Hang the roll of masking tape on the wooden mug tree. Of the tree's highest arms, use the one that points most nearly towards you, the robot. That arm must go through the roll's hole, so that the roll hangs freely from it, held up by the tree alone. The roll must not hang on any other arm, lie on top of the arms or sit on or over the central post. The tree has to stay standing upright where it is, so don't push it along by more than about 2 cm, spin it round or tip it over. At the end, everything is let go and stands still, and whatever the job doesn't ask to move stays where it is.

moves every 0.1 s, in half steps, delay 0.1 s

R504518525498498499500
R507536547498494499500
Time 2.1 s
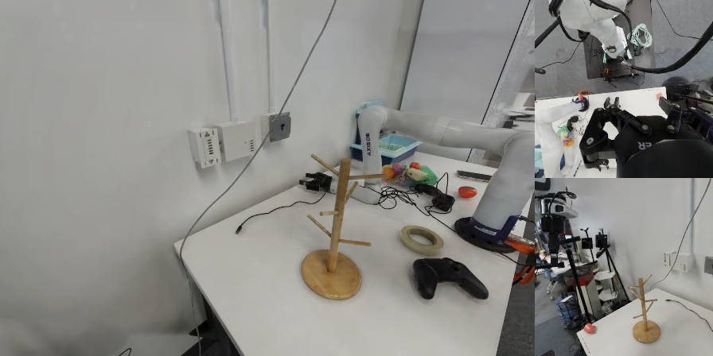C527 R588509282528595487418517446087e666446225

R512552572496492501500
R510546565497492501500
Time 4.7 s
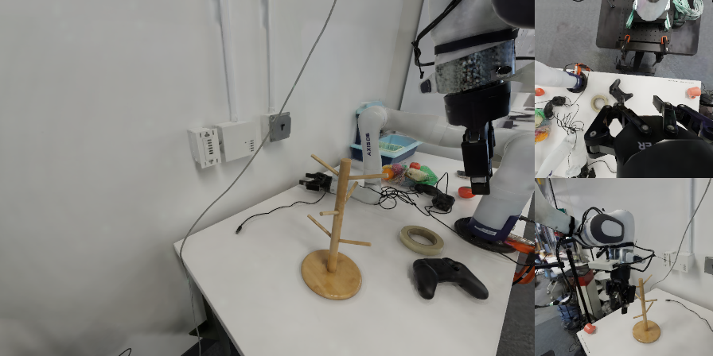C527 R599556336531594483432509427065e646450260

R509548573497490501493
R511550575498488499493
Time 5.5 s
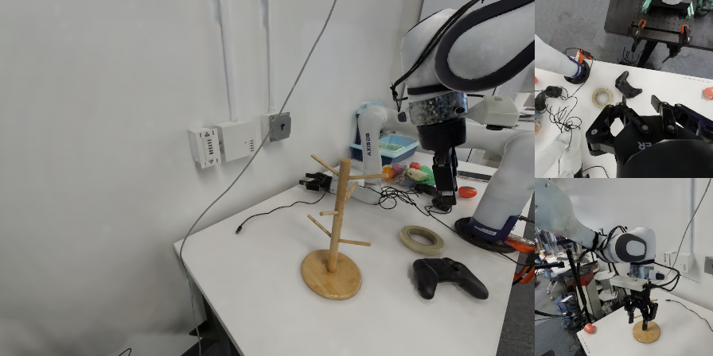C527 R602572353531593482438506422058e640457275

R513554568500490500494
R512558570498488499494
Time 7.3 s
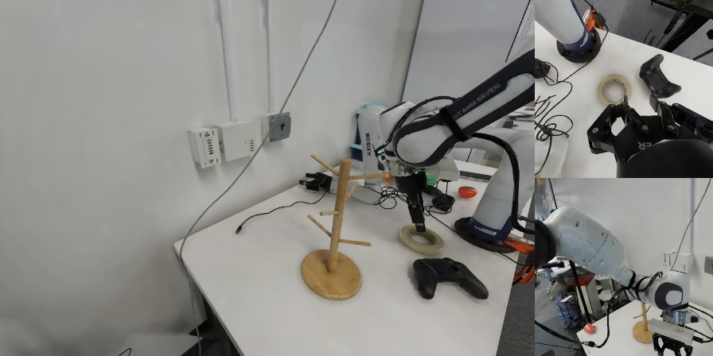C527 R613611376534592480450500413052e633482300

R510522520502494501500
R510520520502494501500
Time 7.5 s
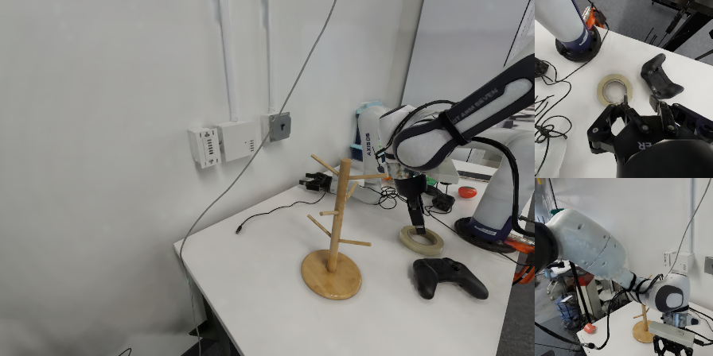C527 R614613376534592480451499413052e633483301

R510520520502494501500
R510520520502494501500
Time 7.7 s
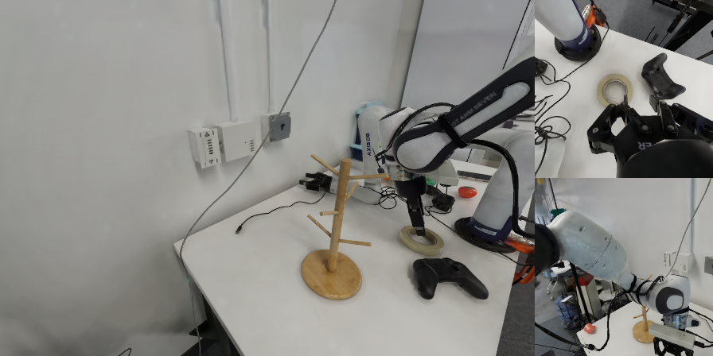C527 R614614376534592480451499413052e633484302

R510514520
R508510520
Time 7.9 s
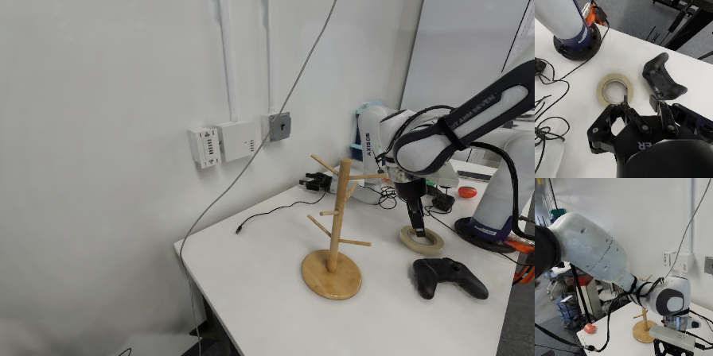C527 R615616376534592480451499413052e633484302

R506504519
R504502518
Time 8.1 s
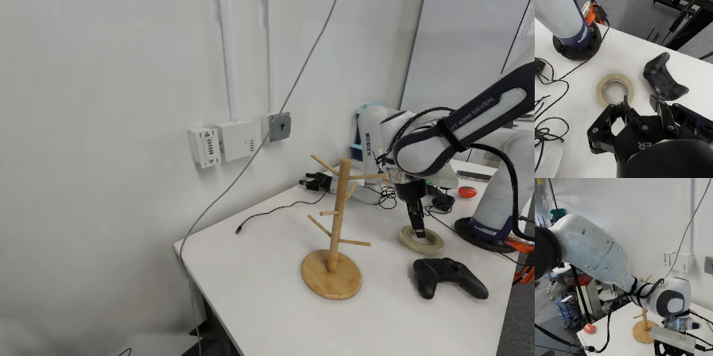C527 R615616377534592480451499413052e633485302

R504500518
R504502518
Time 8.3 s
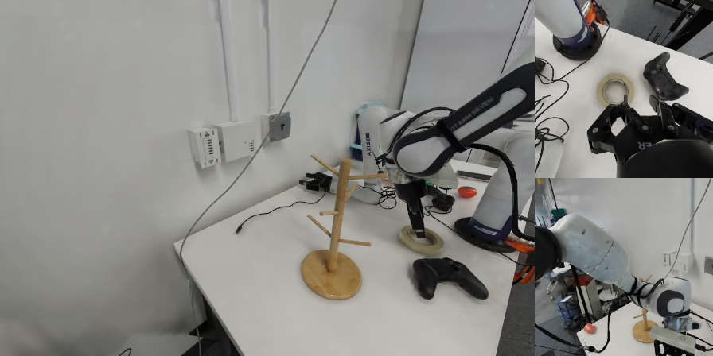C527 R615616377534592480452499412052e633485302

R504502514
R503502509
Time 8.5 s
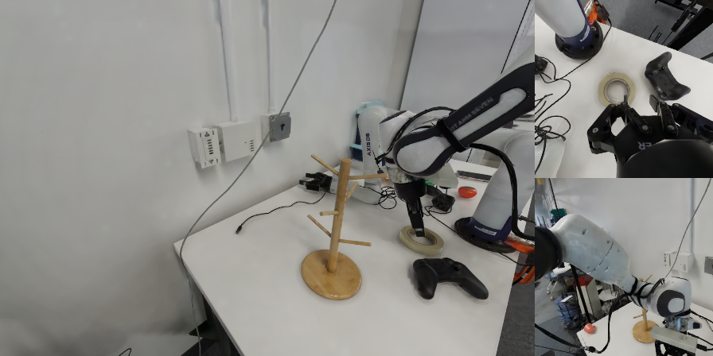C527 R615616378534592481452500412052e633485303

R503502505
hold
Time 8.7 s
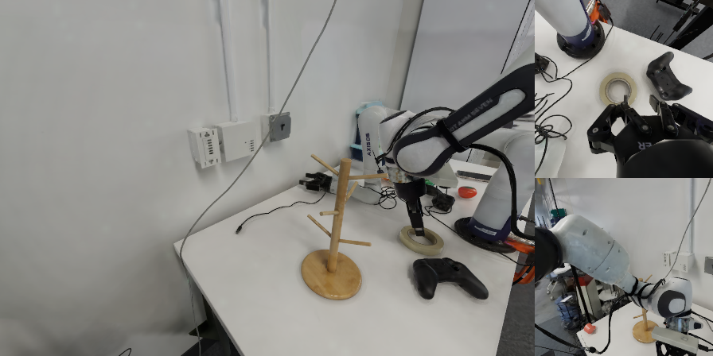C527 R615616379534592482453500412052e633485303

hold
hold
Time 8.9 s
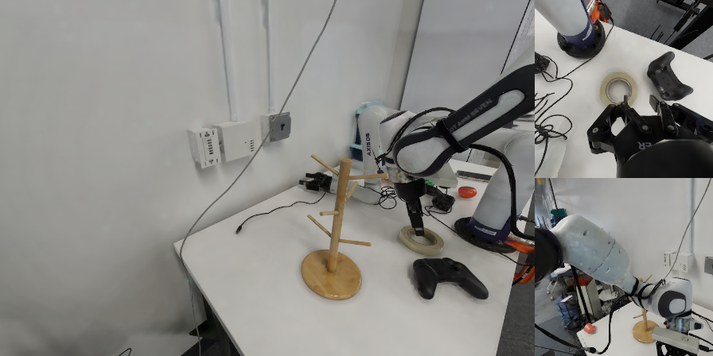C527 R616617379534592482453500412052e633486303

hold
R506528494
R513550492
R514554490
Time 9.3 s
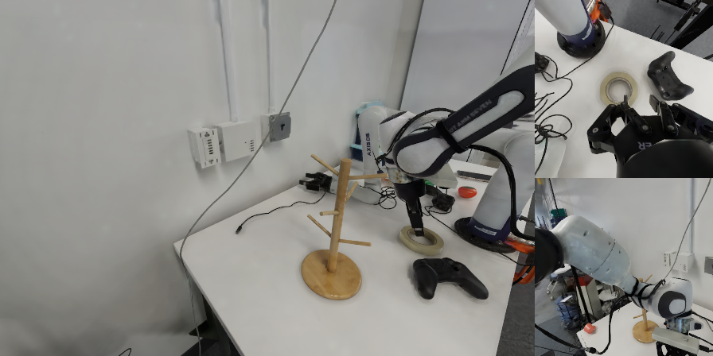C527 R616618379534592482453500412052e633486303

R520558486
R518550485
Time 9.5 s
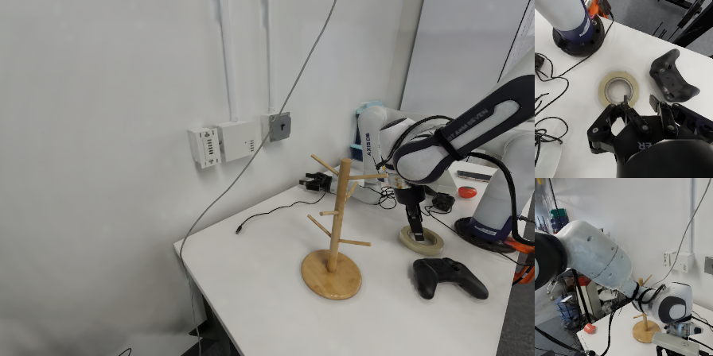C527 R616621379534592482454500411052e633488304

R518542485
R515534486
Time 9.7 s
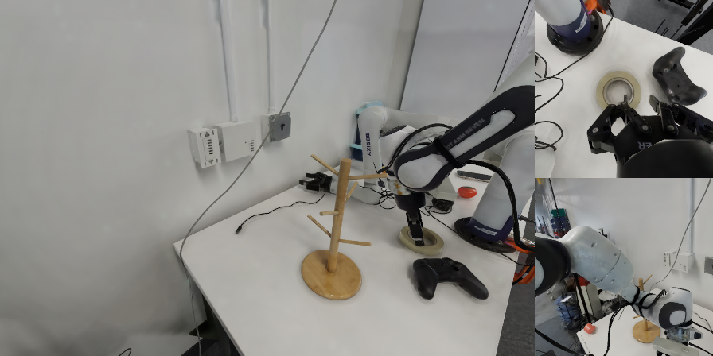C527 R618626378534592482454500411052e633490306

R513526485
R511516487
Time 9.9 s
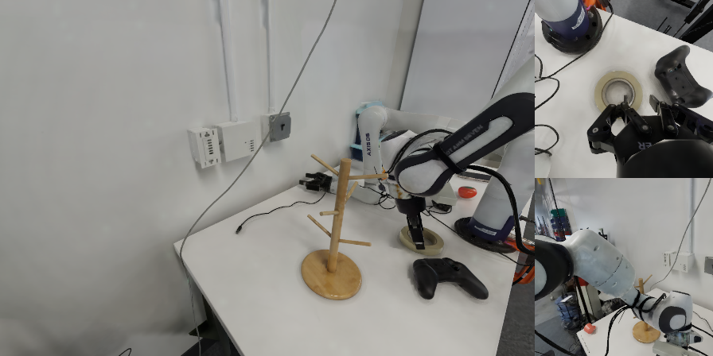C527 R619629378534592482454499411052e633492306

R509512486
R509512486
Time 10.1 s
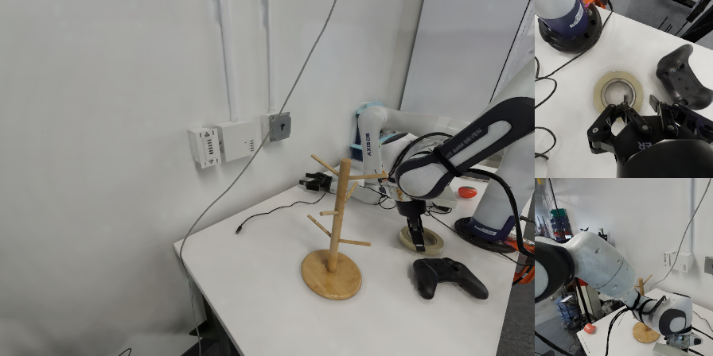C527 R619631378534592482454499411052e633492307

R511514487
R511516485
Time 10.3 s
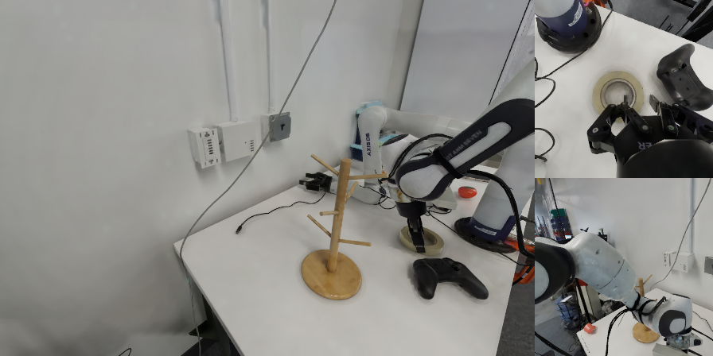C527 R620632378534592482454499411052e633493307

R511516485
R509510486
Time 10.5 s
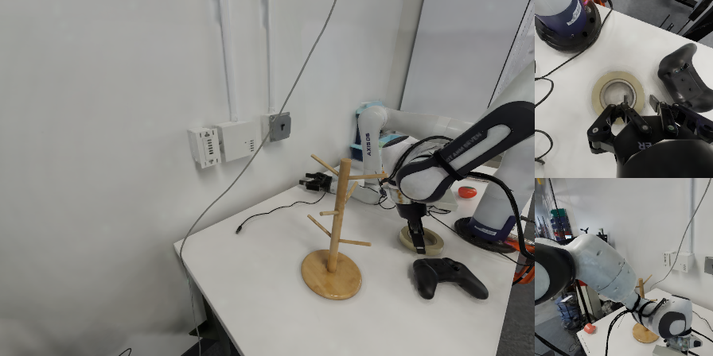C527 R620633377534592482454499411052e633493307

R506506487
R506500489
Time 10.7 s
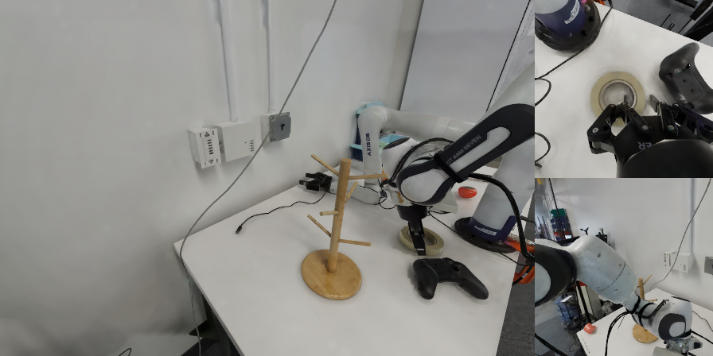C527 R620634377534592482454499411052e633494307

R506498489
R506498489
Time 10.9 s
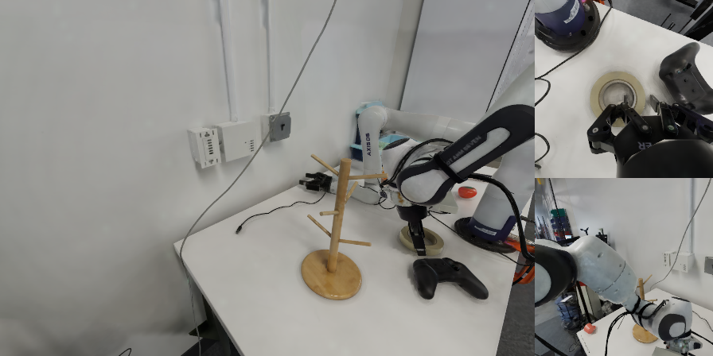C527 R620634377534592482454499411052e633494307

R506498489
R503498491
R503496492
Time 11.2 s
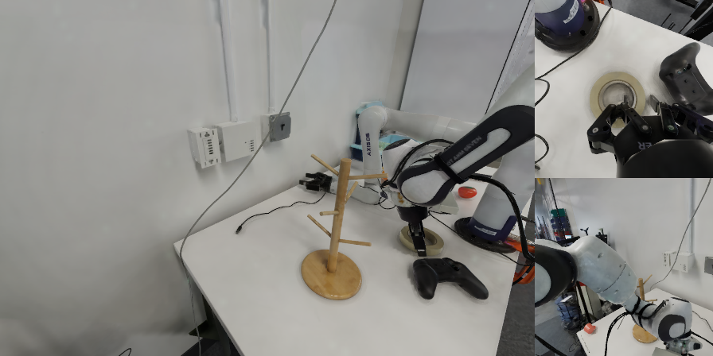C527 R621635377534592482454499411052e633494307

R502494494
R501492496
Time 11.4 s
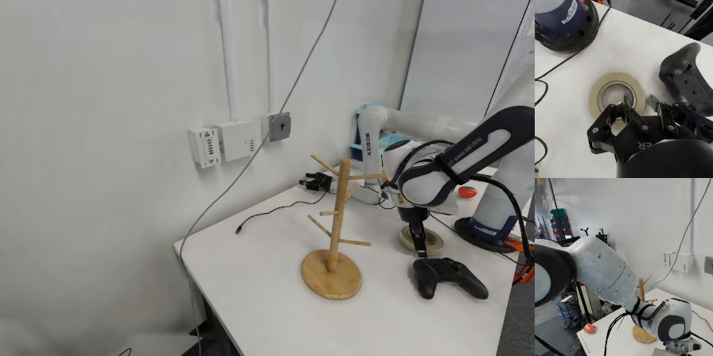C527 R621635376534592482454499411052e633494307

R501492496
R499492497
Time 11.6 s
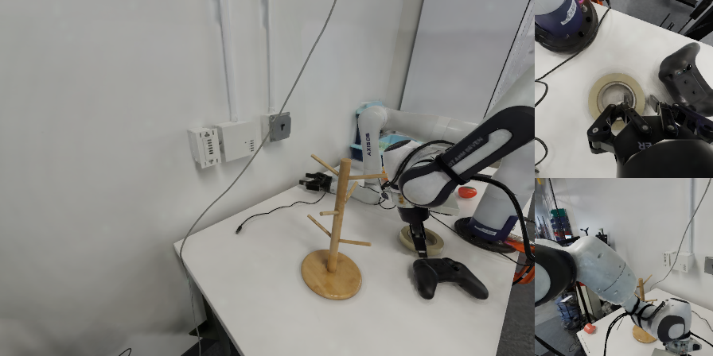C527 R621635376534592482453500412052e633494307

R499494497
hold
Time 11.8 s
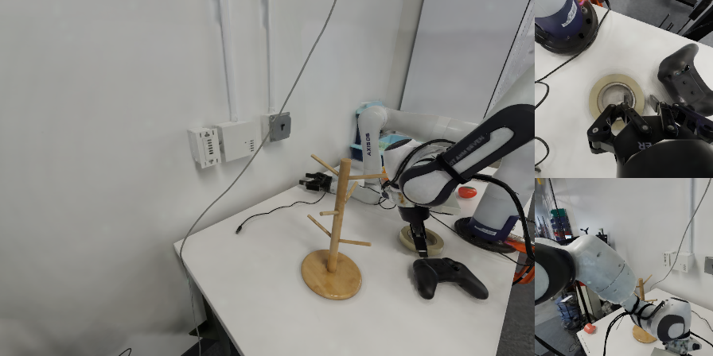C527 R621634376534592482453500412052e633493307

hold
hold
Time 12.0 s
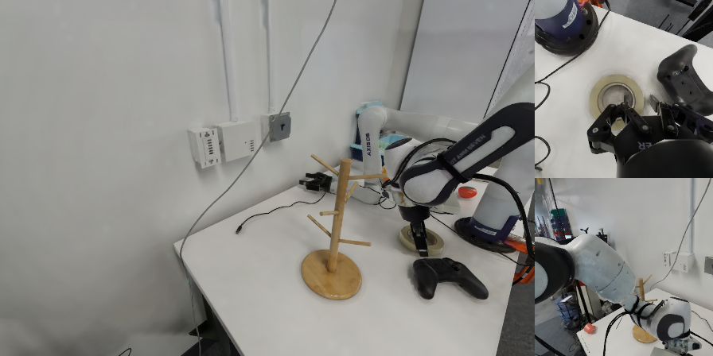C527 R621634376534592482453500412052e633492307

hold
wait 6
R497502501500500500460
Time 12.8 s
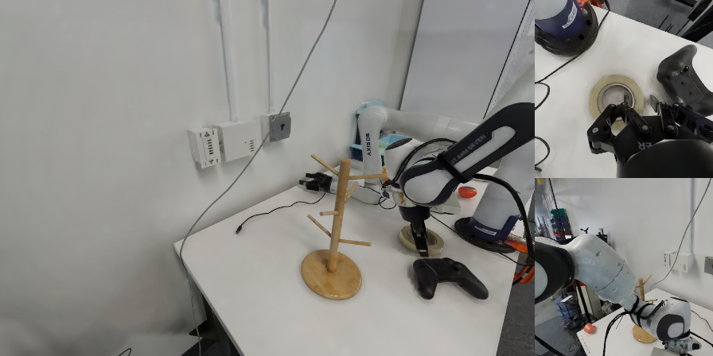C527 R621634376534592482453500412052e633492307

R499502502500500500460
R499502502500500500460
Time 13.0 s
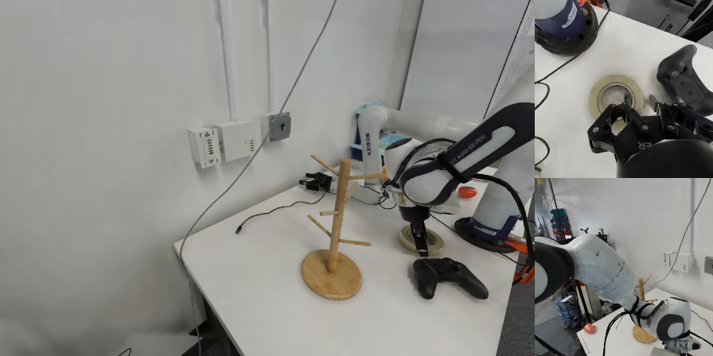C527 R621634375534592482453500412049e633492307

R499502502500500500460
R499502502500500500470
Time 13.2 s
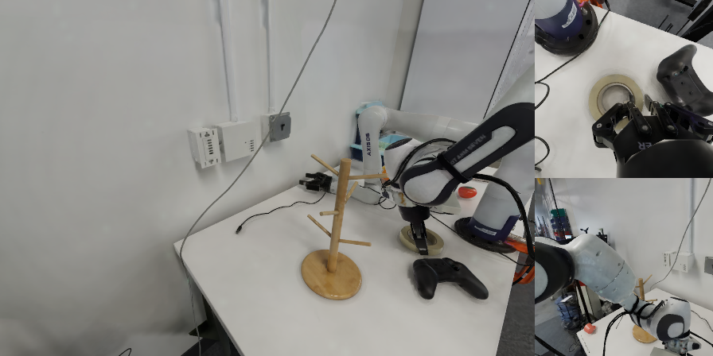C527 R621634375534592482453500412026e633492307

R499502502500500500477
R499502502500500500477
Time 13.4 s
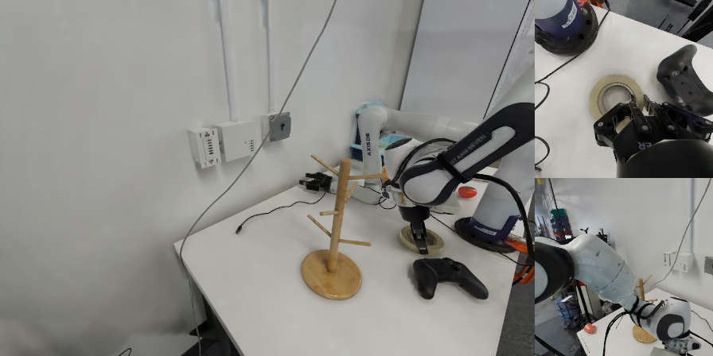C527 R621634376534592482453500412022e633492307

R499502502500500500477
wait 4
R507466498502498501490
R513430494504498501490
R509390473516492510490
R505356449526488517490
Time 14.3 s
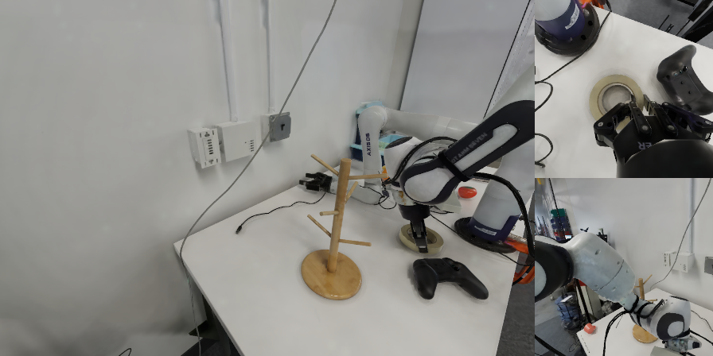C527 R621631377534593484454501411022e634490306

R493340413533484522490
R500372411522488516490
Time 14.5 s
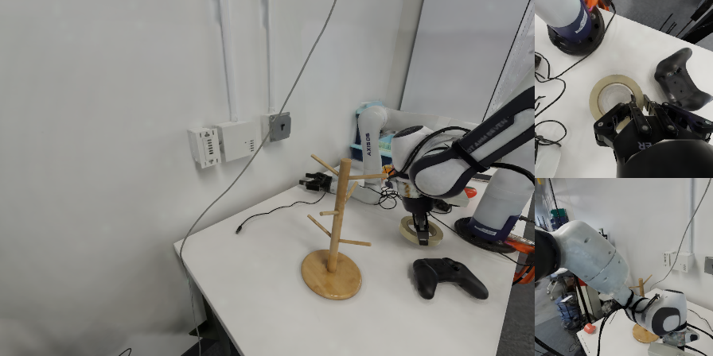C527 R619623377530595492457506410022e636482301

R494378392524488517490
R480388384527486520490
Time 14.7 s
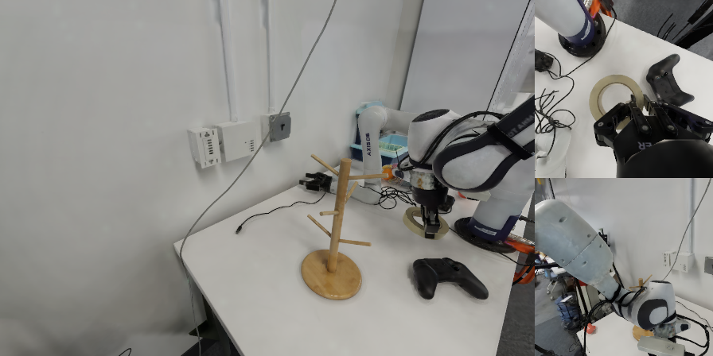C527 R618614372525597499460510409022e638472294

R466386377534484524490
R478410396524490517490
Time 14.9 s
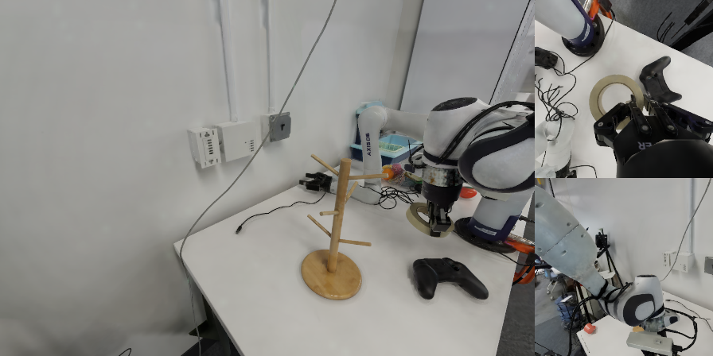C527 R615608367520598508463515408022e641464286

R471406391526490517490
R462402392530488518490
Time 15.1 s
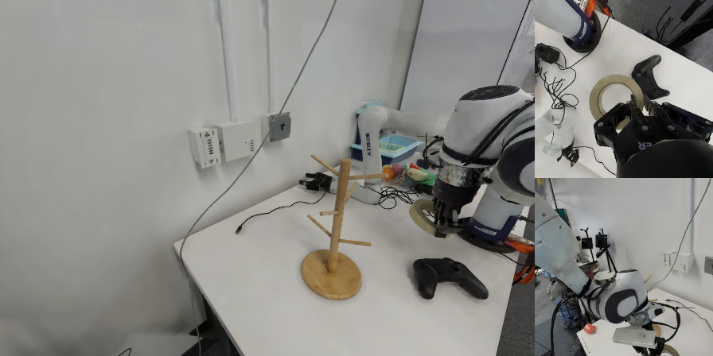C527 R612602360515598515465519408022e643458278

R447396387537484523490
R439390380538484525490
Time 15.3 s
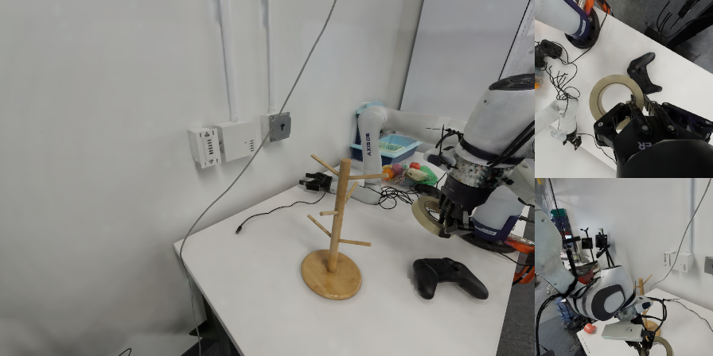C527 R607596354510597523468525409022e645453270

R433388378537484527490
R431388384537486527490
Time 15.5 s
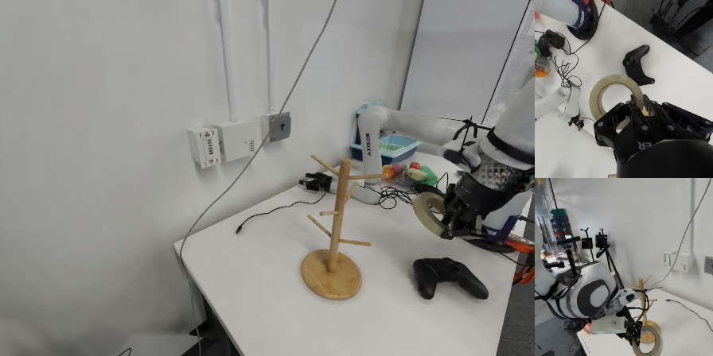C527 R600590346502594533471532410022e648450261

R424390394540486526490
R417394407540486526490
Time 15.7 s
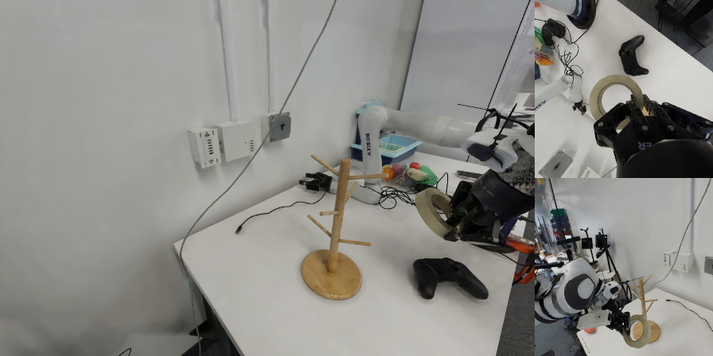C527 R593583338494591541473538412022e652447253

R408396429542486527490
R401396450542486527490
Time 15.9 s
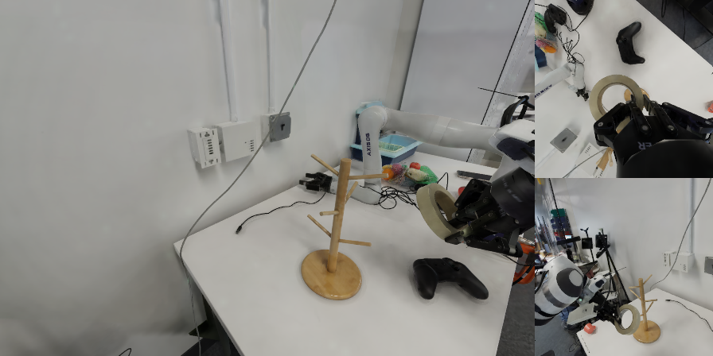C527 R585577330486586549474545414022e655446245

R417414485535490522490
R435430512528494518490
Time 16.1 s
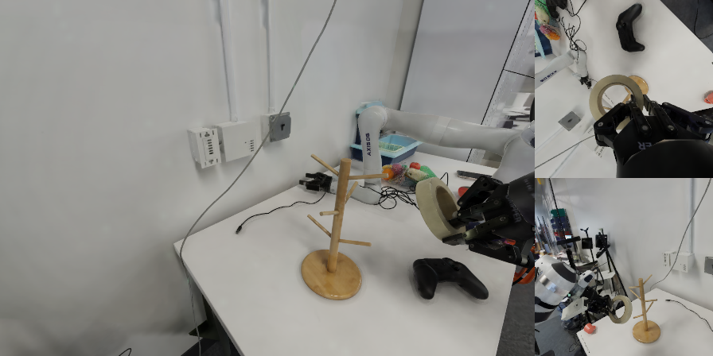C527 R578571324478580556475551418022e656445240

R453446533521498511490
R464458538518500508490
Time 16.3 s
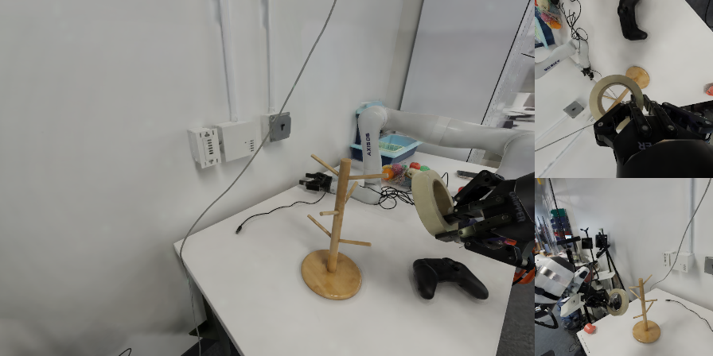C527 R572567323472575559475554420022e656445238

R470466538515500505490
R474474533513500504490
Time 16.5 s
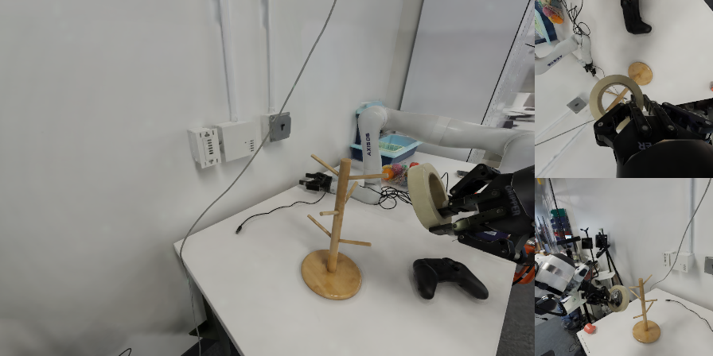C527 R570565324470573561475556421022e655445238

R475476532511502504490
R475478530511502504490
